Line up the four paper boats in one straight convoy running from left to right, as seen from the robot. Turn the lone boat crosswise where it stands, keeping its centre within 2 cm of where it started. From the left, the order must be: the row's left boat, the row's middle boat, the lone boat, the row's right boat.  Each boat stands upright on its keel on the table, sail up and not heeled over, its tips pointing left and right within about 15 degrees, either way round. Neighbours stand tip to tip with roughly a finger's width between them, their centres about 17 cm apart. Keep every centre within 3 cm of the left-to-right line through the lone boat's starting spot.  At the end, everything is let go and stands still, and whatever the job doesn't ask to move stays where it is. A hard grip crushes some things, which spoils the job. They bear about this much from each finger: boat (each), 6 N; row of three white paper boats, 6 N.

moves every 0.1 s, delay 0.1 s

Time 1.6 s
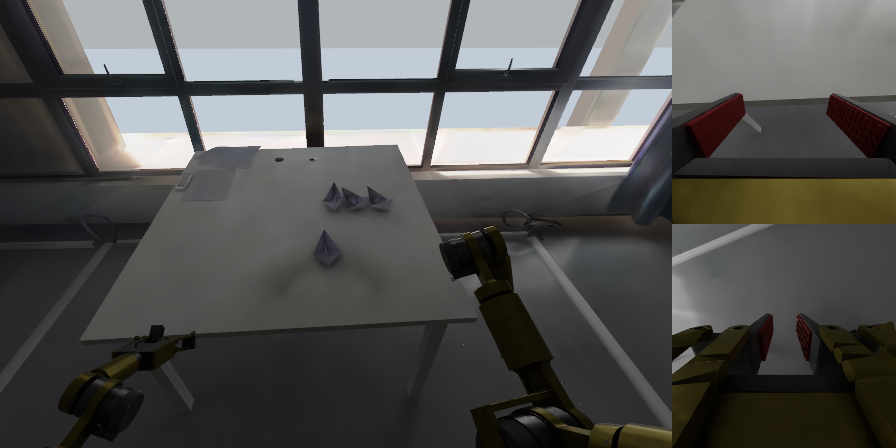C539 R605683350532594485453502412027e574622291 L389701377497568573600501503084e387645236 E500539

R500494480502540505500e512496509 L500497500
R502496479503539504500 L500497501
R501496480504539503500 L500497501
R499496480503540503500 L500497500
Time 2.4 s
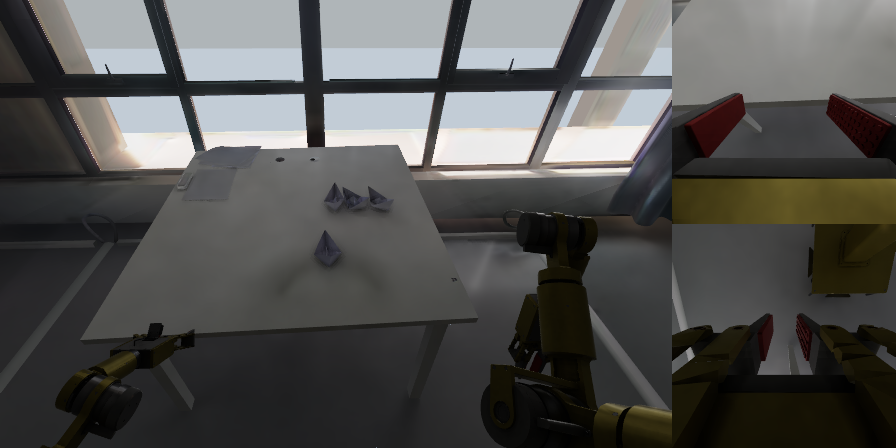C539 R606678336498598481401501515027e576621292 L389698377497568573600501503084e386645236 E500539

R498499486502523500500
R498500488501519501500e505510491
R499501489501517501500e509512491 L500499500
R502501492500509500500
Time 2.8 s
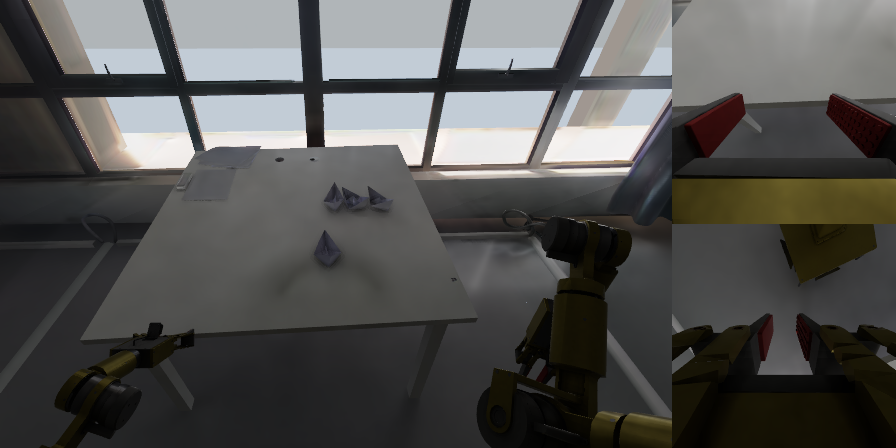C539 R605677332493599486409499542027e575622289 L389698377497568573600501503084e386645236 E500539

R499501495
R499502496
R498502496
R498501496
R499501497
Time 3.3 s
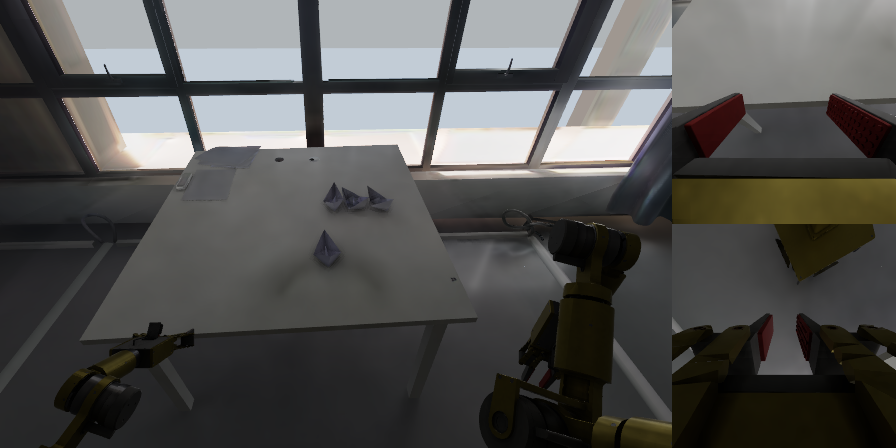C539 R606677331492599486411499546027e576624288 L389698377497568573600501502084e386645236 E500539

hold
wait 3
B505501504
B510501507
B515502511
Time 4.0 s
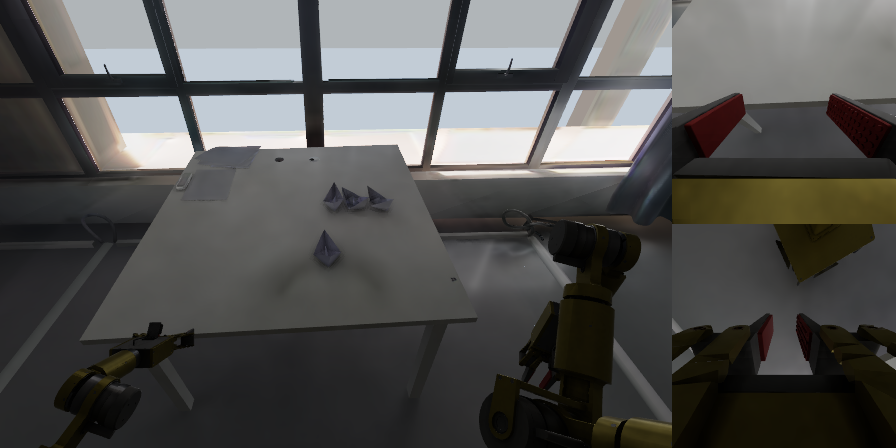C539 R605677332492599486411499546027e575624289 L389698377497568573600501503084e386645237 E500539

B518502512
B519503514
B519503514
B519503514
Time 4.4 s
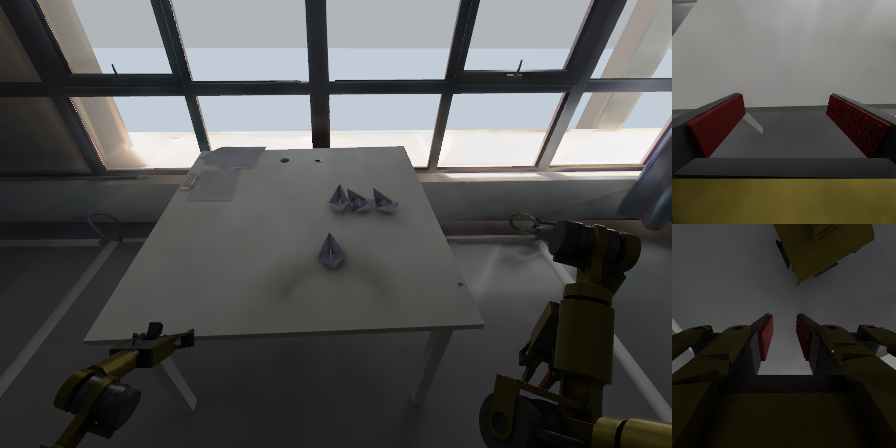C539 R607676328492599486411499546027e578623285 L390697372497568573600501503084e389644231 E500539

B519503515
B519502515
B519502515
B519502514
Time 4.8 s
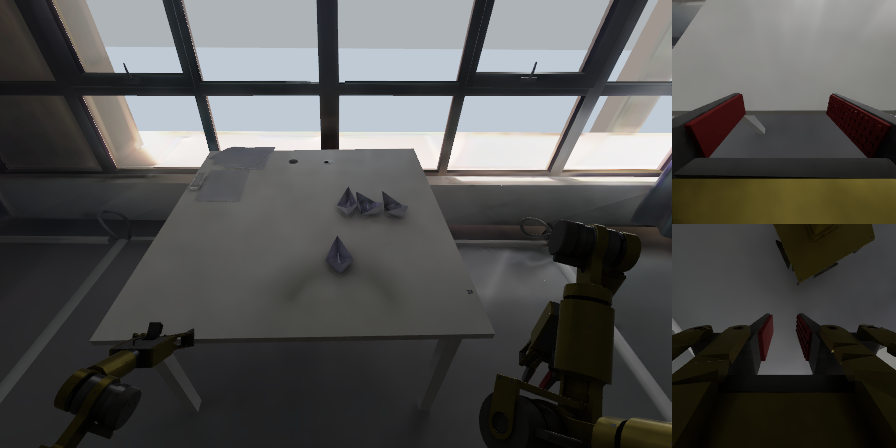C539 R606681327492599486411499547027e576628284 L390702373497568573600501502084e387649233 E500539

B520503514
B520503514
B520503514
B519503515
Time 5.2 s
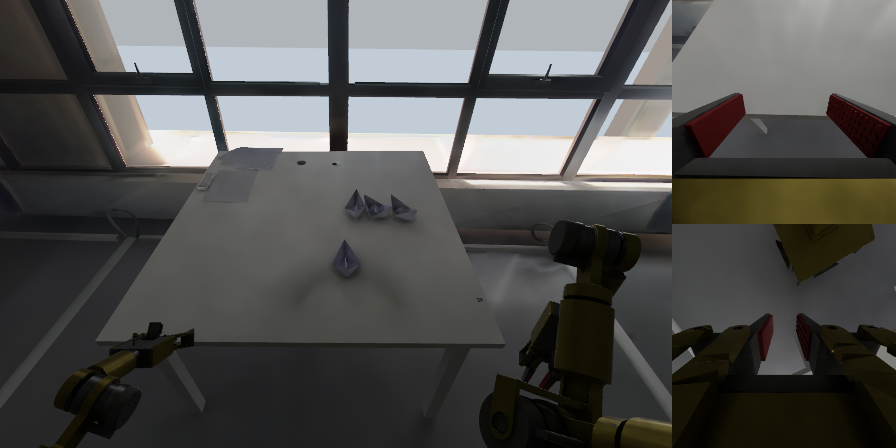C538 R605674334492599486411499546027e575621291 L388695379497568573600501503084e386642238 E500539

B519503514
B519503514
B519503514
B519502515
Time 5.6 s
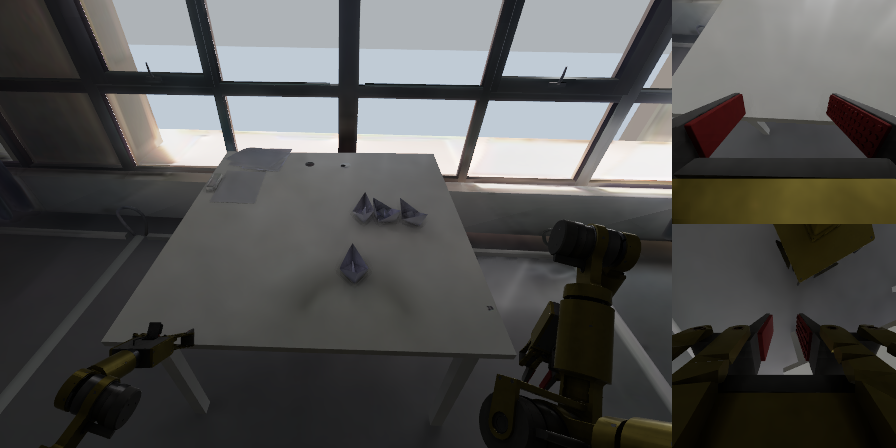C539 R607677329492599486411499546027e577624286 L390698373497568573600501503084e388645233 E500539

B519502515
B519502514
B519503514
B519503514
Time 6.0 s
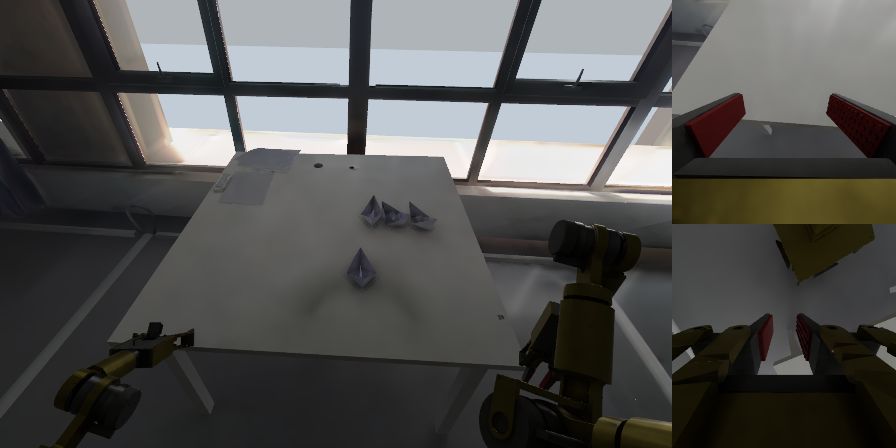C539 R607678328492599486412499547027e577625285 L391699375498568573600501502084e388646234 E500539

B519503514
B520503515
B520502515
B520502515
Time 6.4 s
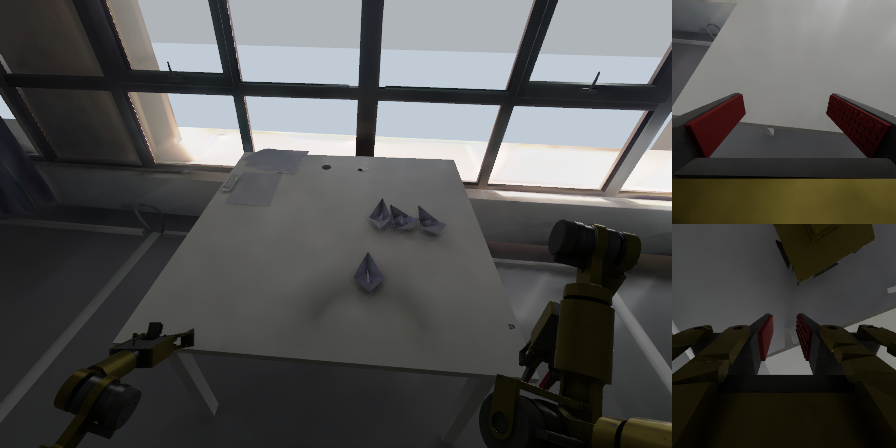C539 R603676327492599486411499546027e574623284 L387697373497568573600501502084e384644232 E500539

B519502514
B519503514
B519503514
B519503514
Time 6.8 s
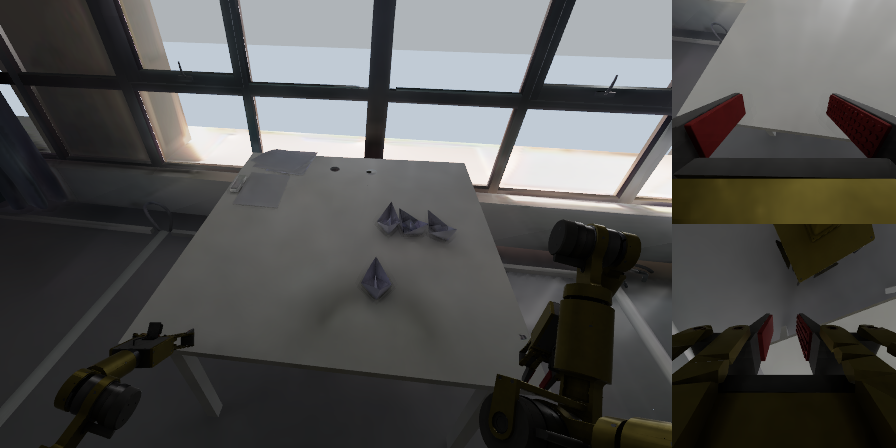C539 R601675329492599486411499546027e572621286 L385696373497568573600501503084e383642233 E500539

B519502515
B519502514
B519502514
B519503514
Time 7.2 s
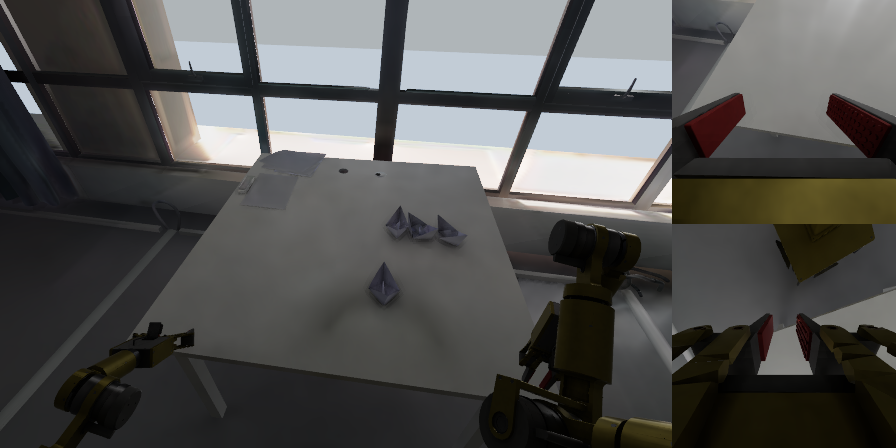C539 R606676332492599486411499546027e576622290 L390697378497568573600501502084e387644238 E500539

B520503514
B520503515
B520502515
B519502515
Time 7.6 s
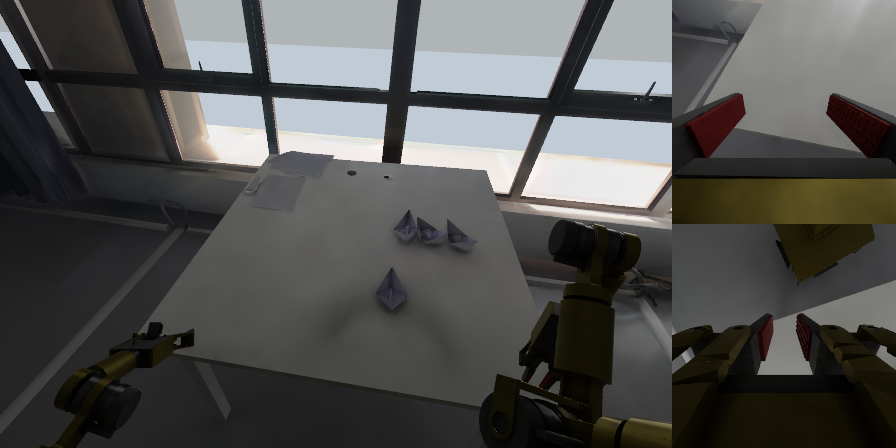C539 R609675330492599486411499546027e579622287 L392696376497568573600501503084e389643235 E500539

B519502514
B519502514
B519503514
B519503515
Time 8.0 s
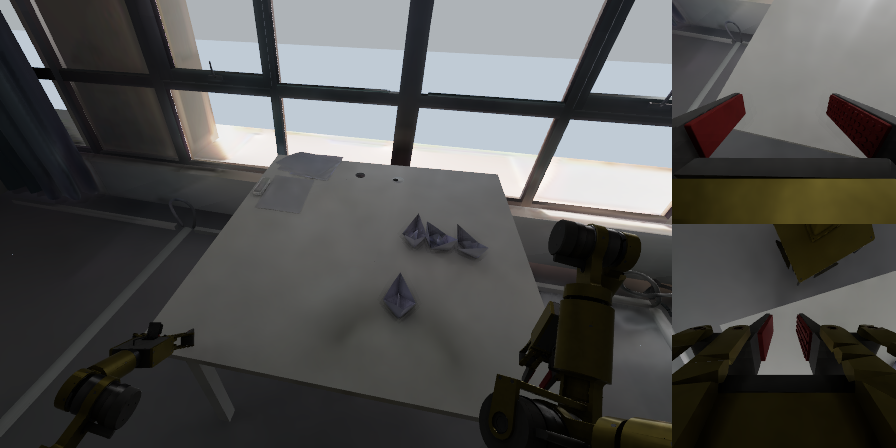C539 R607675332492599486411499546027e578622289 L391696377497568573600501503084e388643236 E500539

B519503515
B520502515
B520502514
B520502514
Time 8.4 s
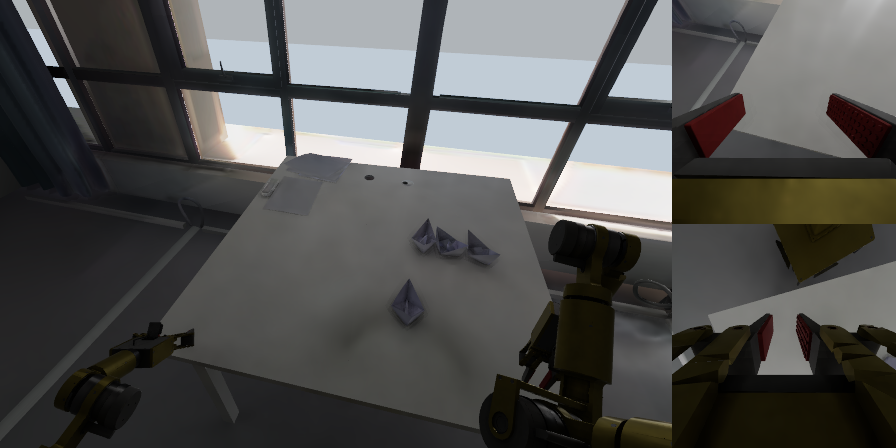C539 R606679333492599486411499545027e576625290 L389699376496568573600501504084e388646236 E500539

B519502514
B519502514
B519502514
B519502515
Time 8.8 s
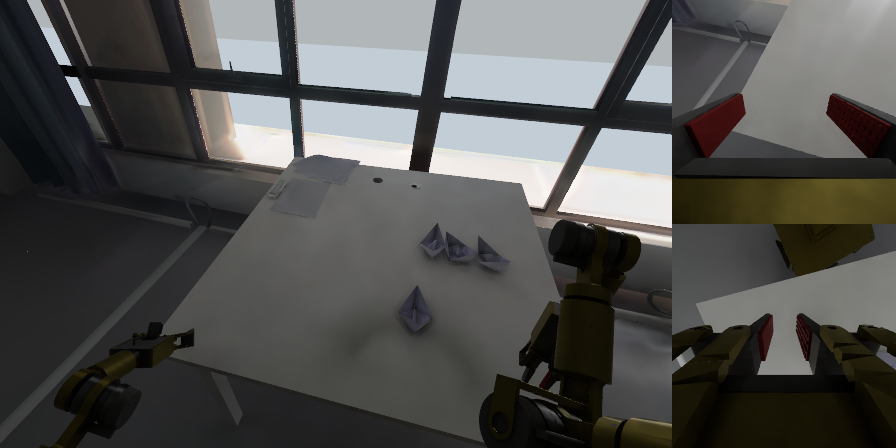C540 R606682328492599486411499546027e577629285 L390703373497568573600501503084e388650233 E500539

B519503515
B519503514
B519503514
B520502514
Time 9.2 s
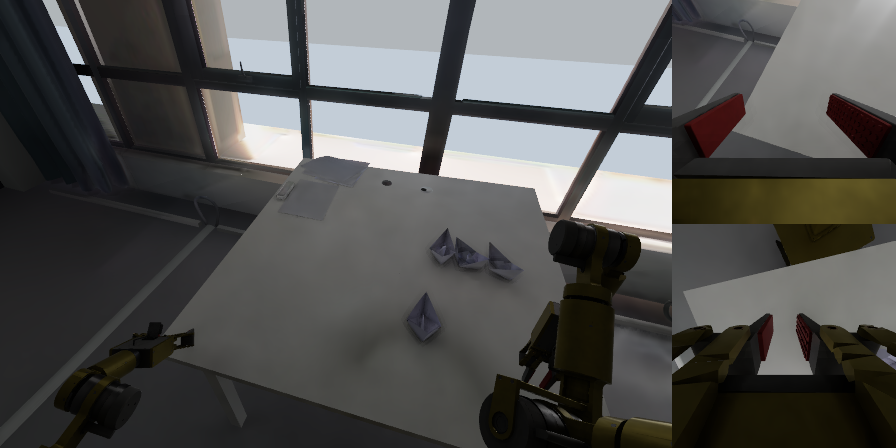C539 R607672328492599486411499546027e577619285 L390693374497568573600501503084e388640233 E500539

B520502514
B520502515
B519502515
B519502515
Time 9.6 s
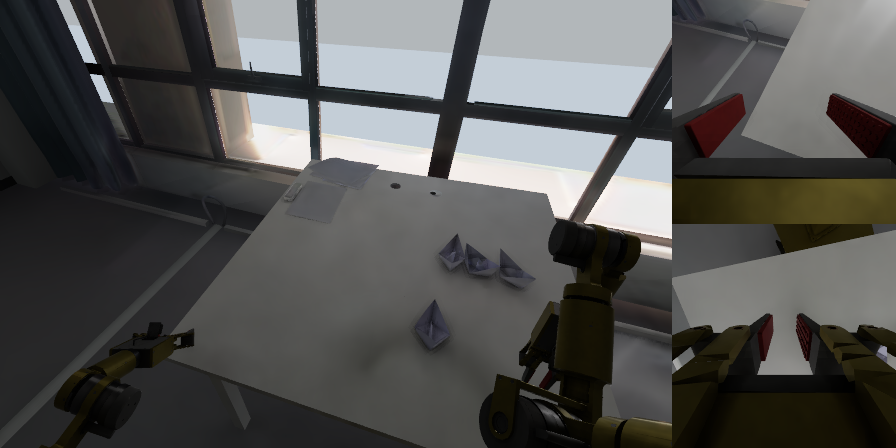C539 R604678331492599486411499546027e575625288 L388699375497568573600501503084e386646235 E500539

B519502514
B519502514
B519502514
B519502514
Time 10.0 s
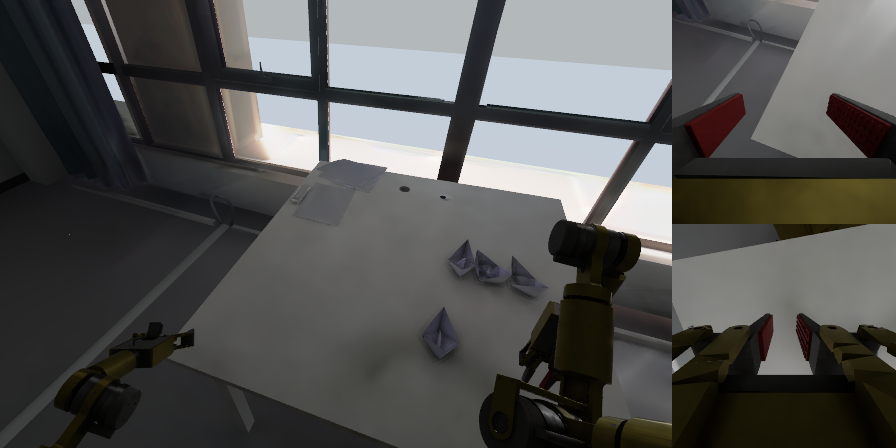C539 R607678328492599486411499546027e577625286 L390699374497568573600501502084e387646234 E500539

B519502515
B520503514
B520503515
B520503514
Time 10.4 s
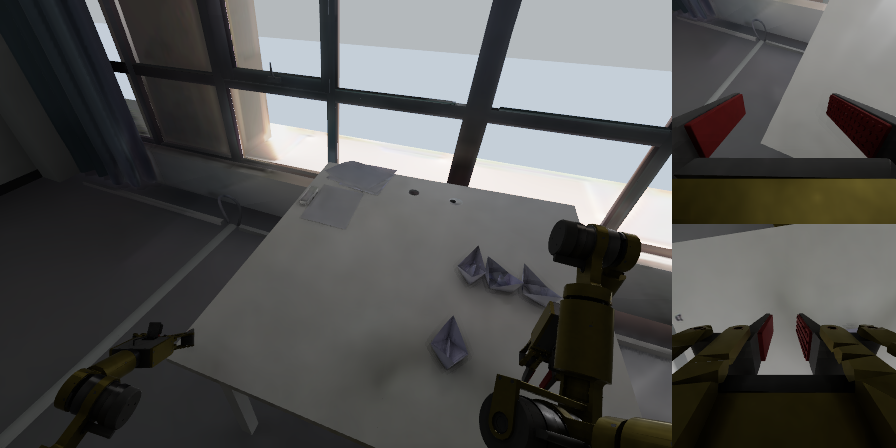C540 R602677325492599486411499546027e572623282 L385698371497568573600501502084e382645230 E500539

B520502514
B519502515
B519502515
B519502515
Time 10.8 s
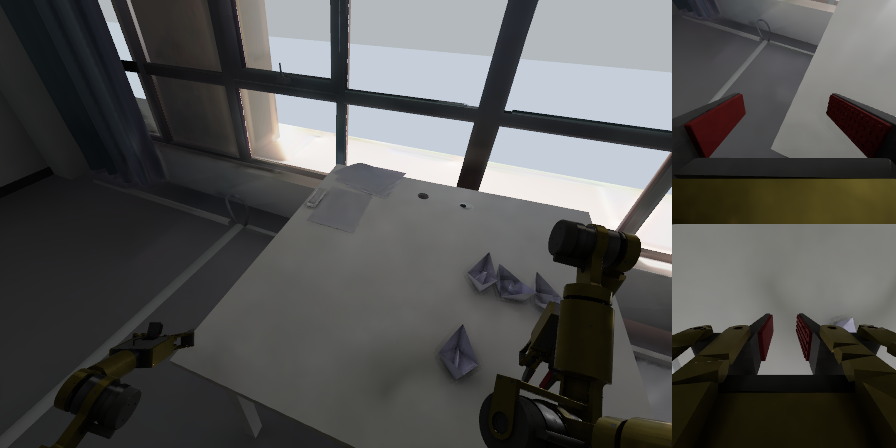C538 R605676329492599486412499547027e575623287 L389697377498568573600501501084e385644237 E500539

B519502514
B519502514
B519502514
B519502514
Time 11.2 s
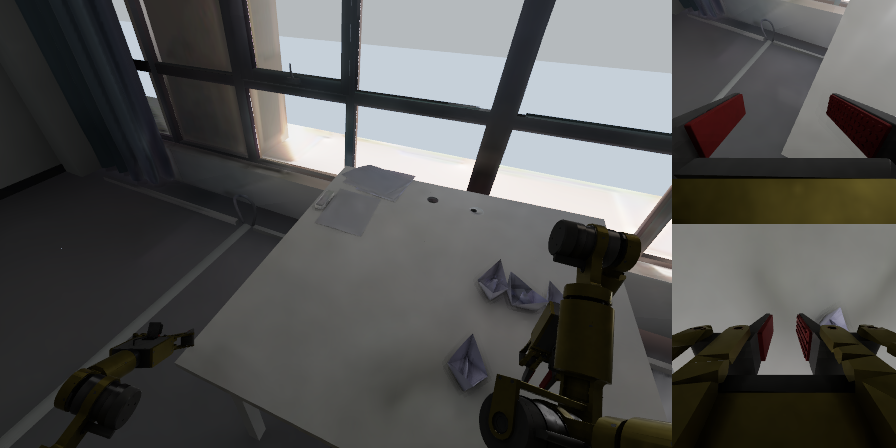C540 R610679325492599486411499546027e580625283 L393700371497568573600501502084e391647231 E500539

B520502515
B520502515
B520502514
B519502514
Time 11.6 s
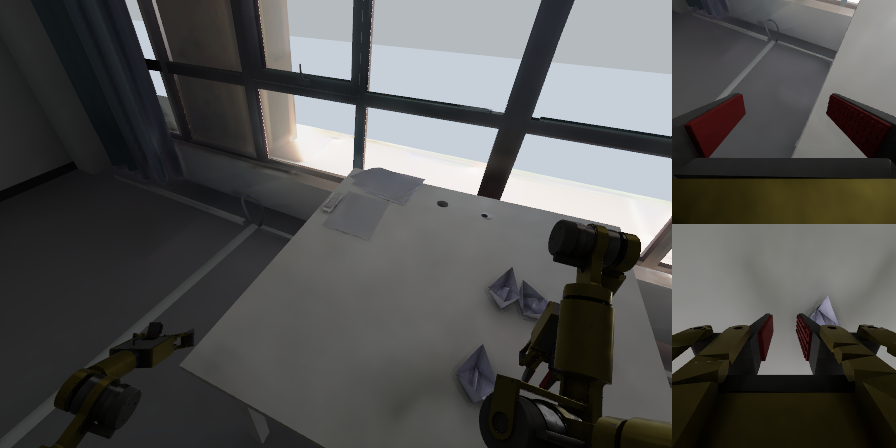C539 R608678329492599486411499546027e578624286 L391698373497568573600501503084e389645233 E500539

B519502514
B519502514
B519502515
B520502515
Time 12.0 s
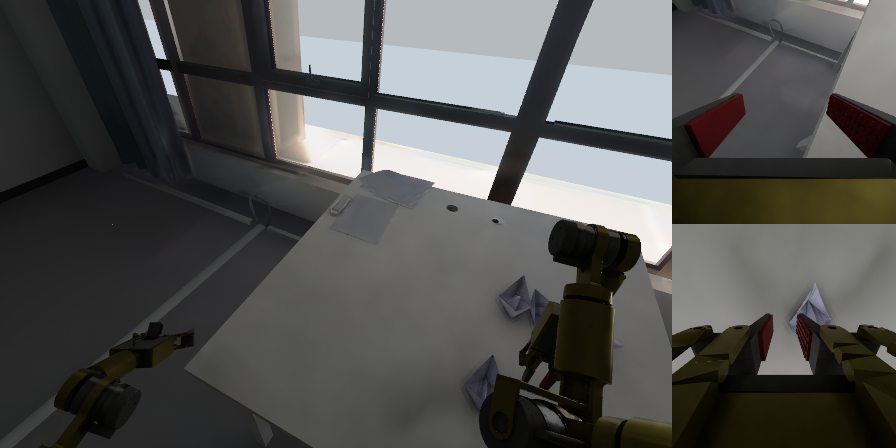C539 R605677334492599486411499546027e576623291 L388698378497568573600501503084e387645237 E500539

B520502514
B520502514
B519502514
B519502514
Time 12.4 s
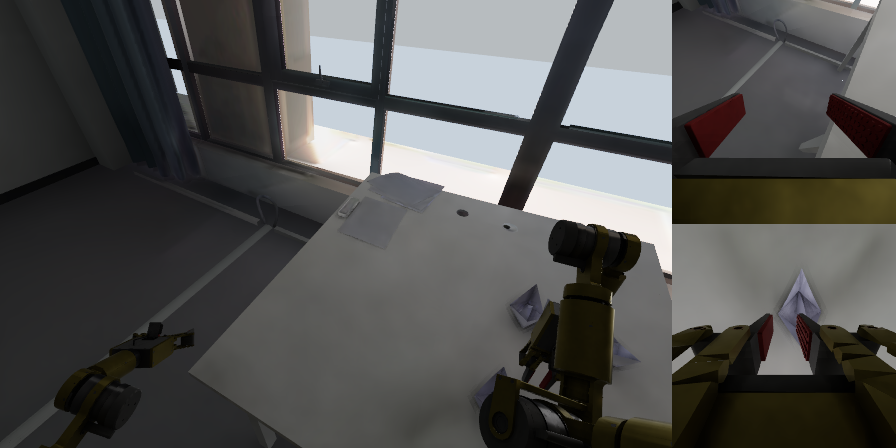C539 R606674332492599486411499546027e577621289 L390695377497568573600501503084e387642236 E500539

B519502515
B519502515
B519502514
B514501511
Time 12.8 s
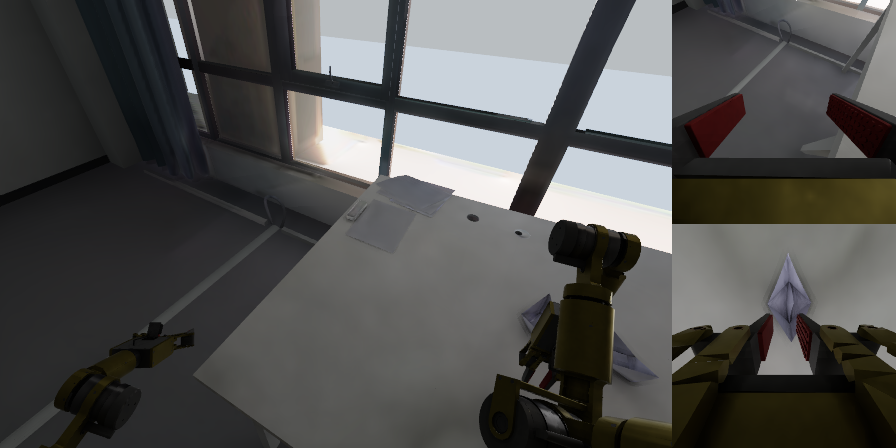C539 R606679331492599486411499546027e576626288 L389700377497568573600501502084e386647236 E500539

B510501507
B505500503
hold
hold
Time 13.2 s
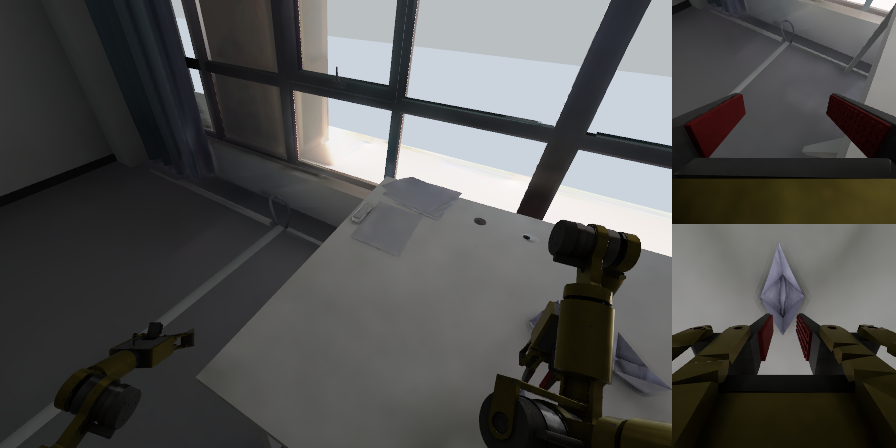C539 R606676327492599486411499546027e576622284 L389697373497568573600501502084e386644232 E499540

hold
E379533
E379533
E425512
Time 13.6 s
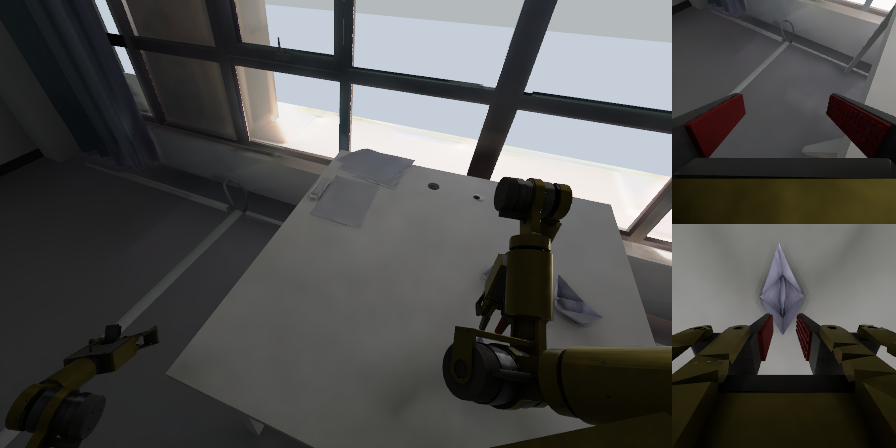C543 R591678345494599485405499532027e569624298 L370698356486568572598501518084e390645217 E487544

E481501
hold
hold
R499505499500499498500
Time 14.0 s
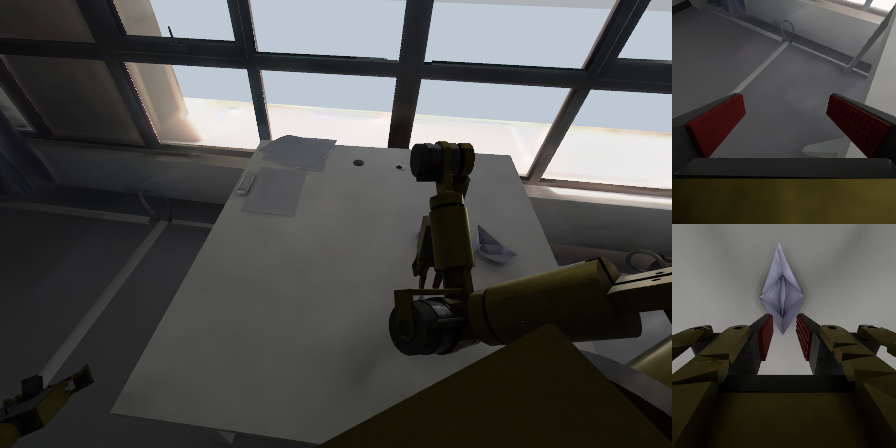C545 R557673367498599484400499507027e547619315 L341693321468568566590501543084e395640192 E476546

R497510497500499496500
R495519493500498494500
R494527490499496493500e513517484
R497522490499497496500e518517489
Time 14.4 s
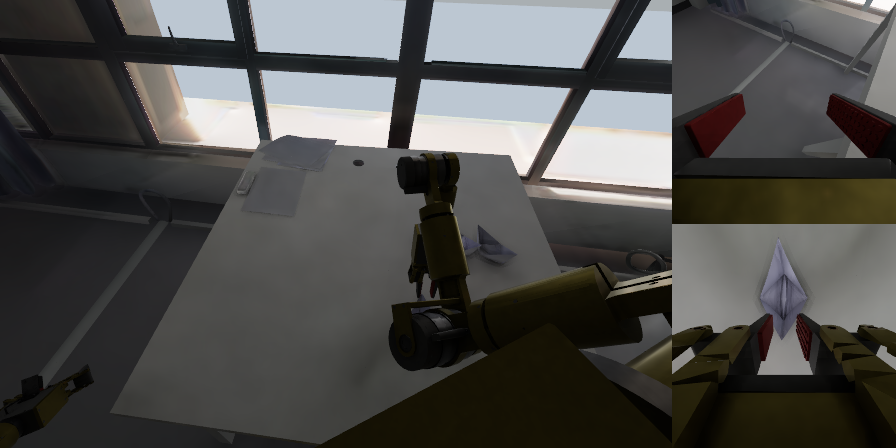C545 R554680364506598483400507503027e548622311 L341693321468568566590501543084e395640192 E476546

R502515494
R501507497
R500502498
hold
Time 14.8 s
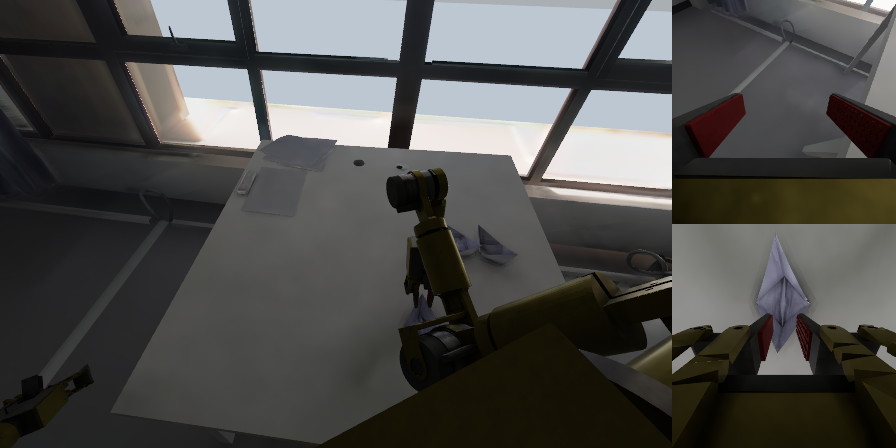C545 R555684362508598483400509502027e551626308 L341693321468568566590501543084e395640192 E476546

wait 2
R501504499500500499500
R501509497
R502519492
R503527489e522516487
R503525488e526517488
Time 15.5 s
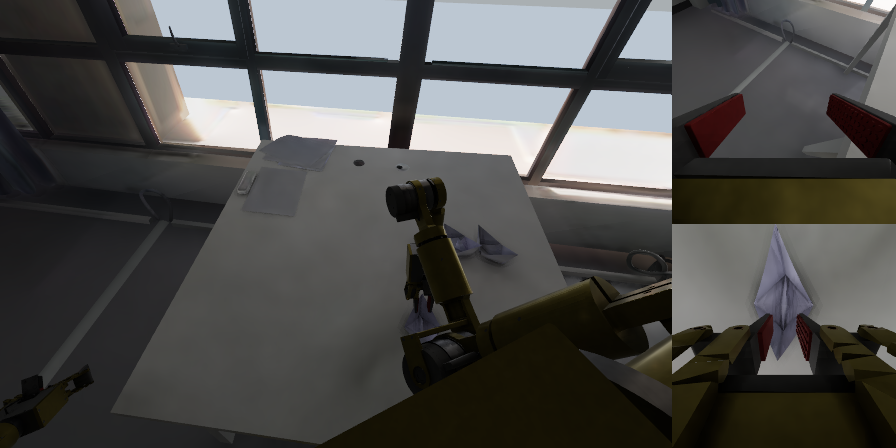C546 R558695354508598483400509503027e557632299 L343697317468568566590501543084e398644187 E476546

R506522489
R503516491
R501510494e516508497
R501505497e515506501
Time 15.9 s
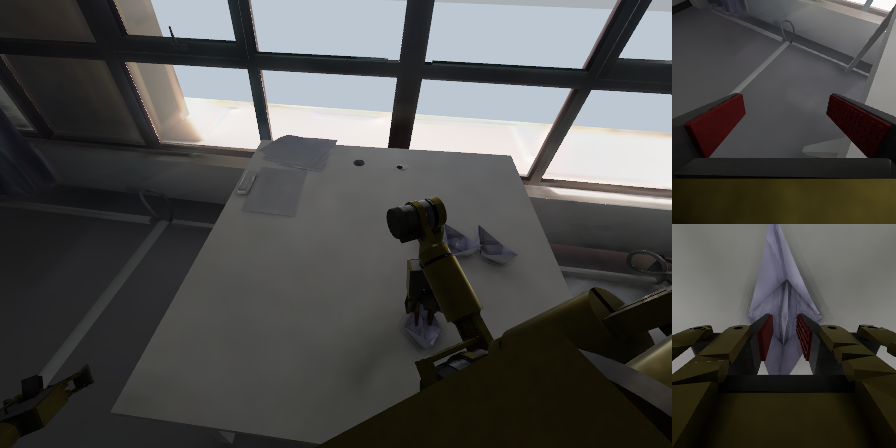C546 R558702351508598483400509502027e563636296 L343697317468568566590501543084e398644187 E476546

R503502500
hold
hold
hold
R500500500500501500481
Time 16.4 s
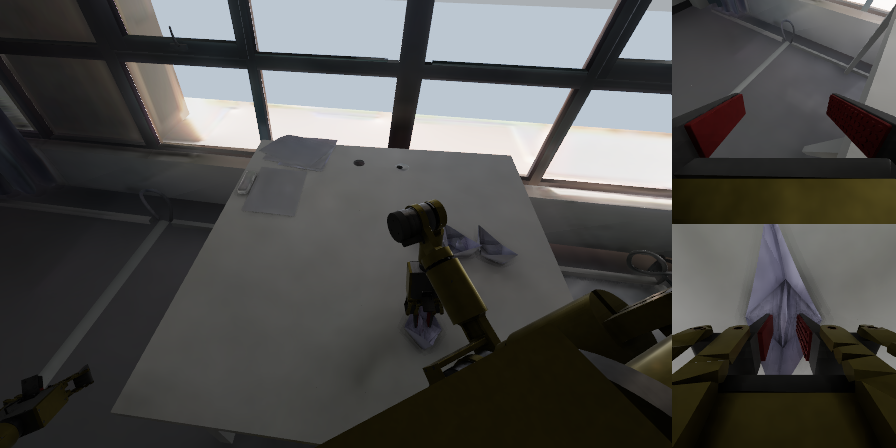C546 R560703351509598483400509503027e566637296 L343697317468568566590501543084e398644187 E476546

R500500500500501500481
R500500500500500500489
hold
hold
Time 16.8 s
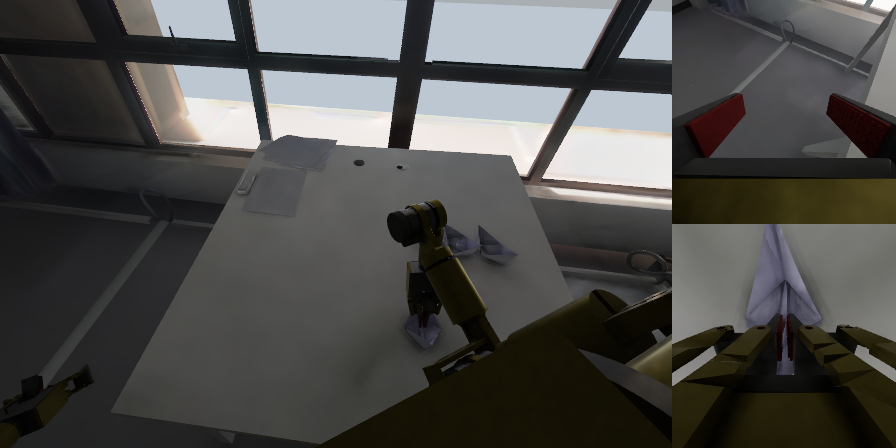C546 R559703351509598483400509503004e565637296 L343697317468568566590501543084e398644187 E476546

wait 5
R500495500
R500490500
R499487500500494500500
R499486500500487500500e520504509
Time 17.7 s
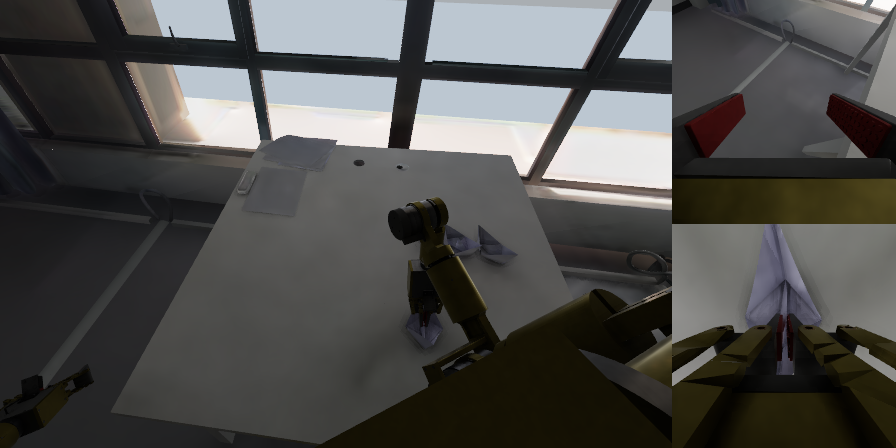C546 R559699351509598483400509499004e567637297 L343697317468568566590501543084e398644187 E476546

R500492500500478500500e529507509
R503497499501471499500
R502499498500467499500
R501500498500464499500
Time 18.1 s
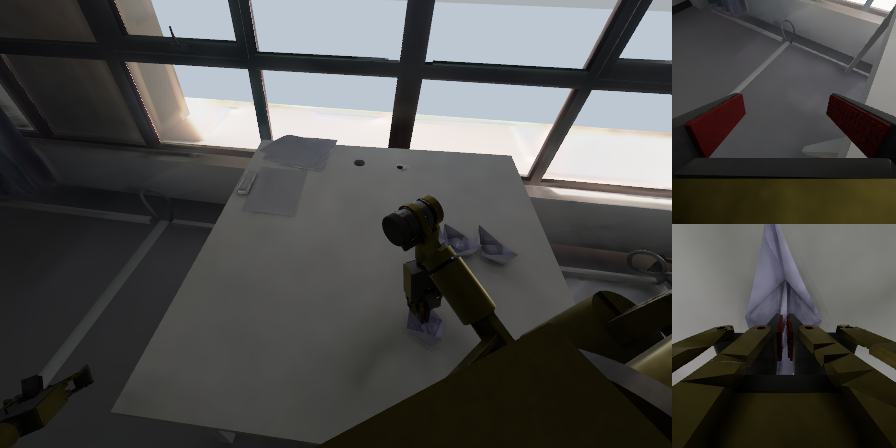C546 R559696351516598489409510459004e576639299 L343697317468568566590501543084e398644187 E476546

R502500499500463500500
R502500498500463500500e529504502
R502500499500464499500
R503501499500464499500
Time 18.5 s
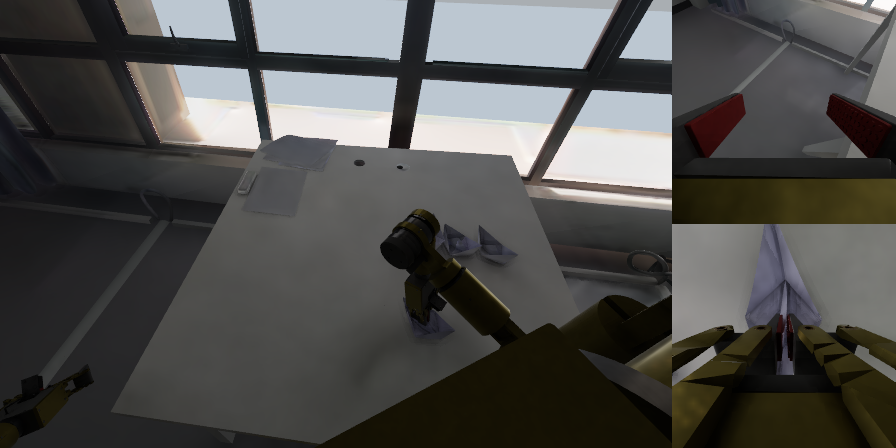C546 R560696350520598499447510416004e587641300 L343697317468568566590501543084e398644187 E476546

R503501499500468500500
R503500499500474500500
R502500499500483500500e510502495
R502500499500490500500e502502493
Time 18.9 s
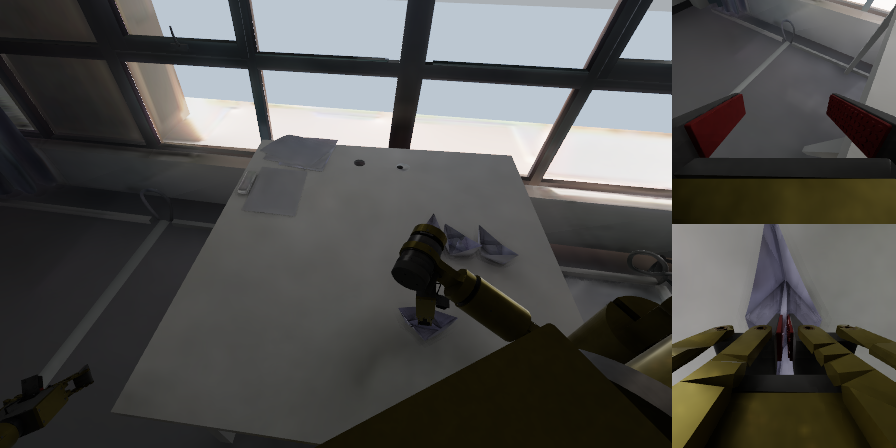C546 R560696350519598506482510402004e596641301 L343697317468568566590501543084e398644187 E476546

R500500499500495500500
hold
hold
hold
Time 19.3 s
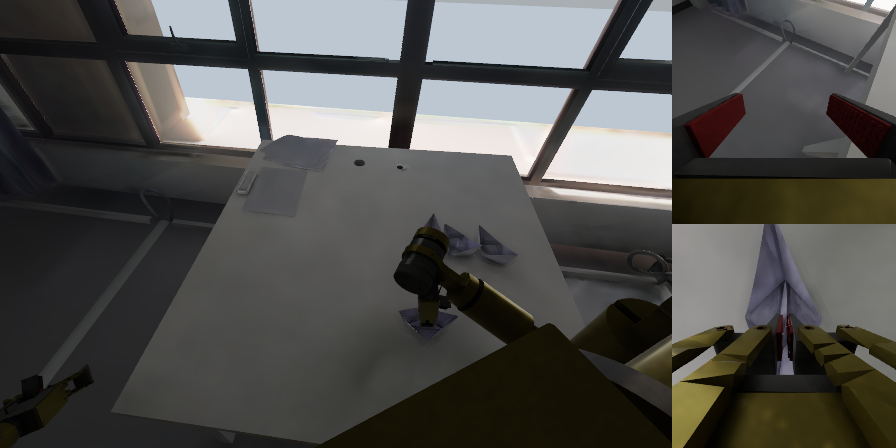C546 R560696350518598507488510401004e597641299 L343697317468568566590501543084e398644187 E476546

R500507500
R500513499
R501513499
R500511500
R501505500500500500522
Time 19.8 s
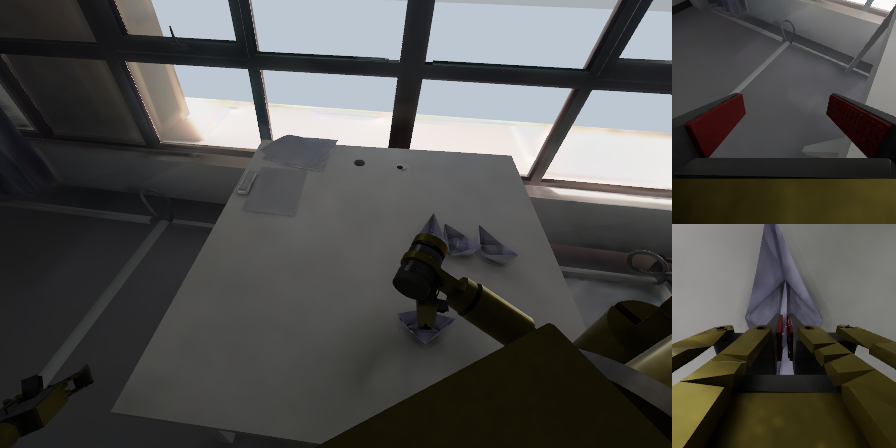C546 R560701350518598508489510401004e597642298 L343697317468568566590501543084e398644187 E476546

R501501499500500500522e497502495
R500501500500501500516e496502496
R499501499
hold
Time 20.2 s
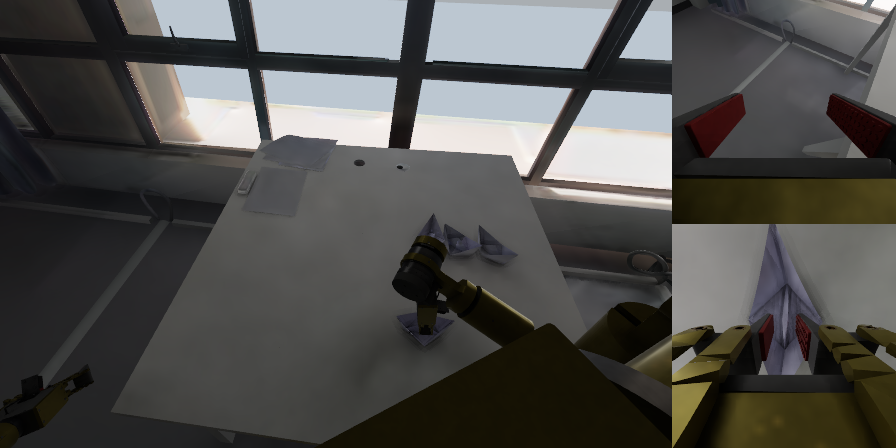C546 R560702350518598508488510401026e597642297 L343697317468568566590501543084e398644187 E476546

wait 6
R499494500
R498488500
R496476502
R495466503500502501500
